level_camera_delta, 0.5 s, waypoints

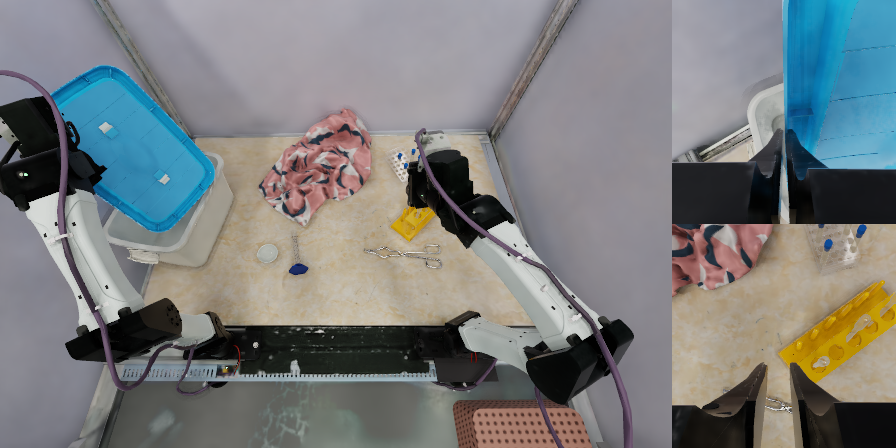R 168 606 432, -15 54 83, 99 3 16, 16. L -536 473 371, -74 51 44, 51 0 86, 2. Camera 859, -3 87 48, 100 3 0

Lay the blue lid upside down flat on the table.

R465450498499492504499 L705533551498567492498
